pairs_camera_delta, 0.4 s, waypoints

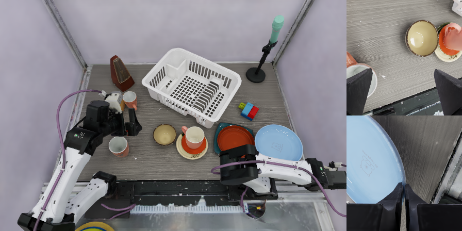R 474 208 864, 33 -6 94, 17 99 1, 5. L -173 42 832, 37 -24 90, 92 1 -38, 89. Camera 966, -2 -50 -87

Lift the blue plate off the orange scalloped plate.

R: position x=+21 y=+48 z=+29 rotation rx=+0.7 ry=+2.7 rz=+5.9 grip=-5 | L: position x=+0 y=+0 z=+0
